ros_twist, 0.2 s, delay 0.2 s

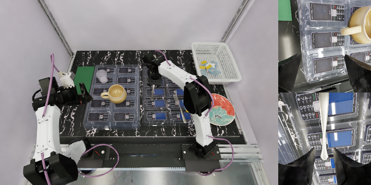R 392 -69 81, 33 -5 -94, -14 -99 0, 33. L 242 316 180, 65 -27 -71, -4 -95 32, 84. Camera -122 9 856, 51 2 -86, 1 -100 -2

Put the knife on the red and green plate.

right_twist: {linear: {x: -0.002, y: -0.002, z: -0.046}, angular: {x: 0.01, y: 0.03, z: -0.01}}
right_gripper: {position: 0.032}
left_twist: {linear: {x: 0.000, y: 0.000, z: 0.000}, angular: {x: 0.00, y: 0.00, z: 0.00}}
left_gripper: {position: 0.084}
